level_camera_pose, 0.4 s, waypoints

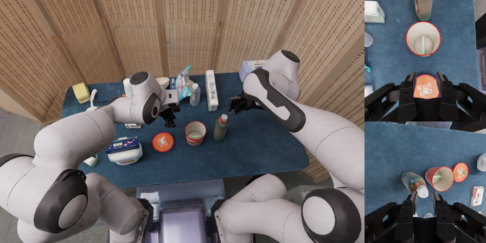R 224 802 507, -36 93 -3, -93 -36 -7, 26. L -52 871 496, 31 95 3, 8 0 -100, 34. Camera 1117, -1 87 49, 100 1 0
R556700377464593497407464493026 L487718374531595503508500400034

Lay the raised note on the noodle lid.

R556701377465594497407465492026
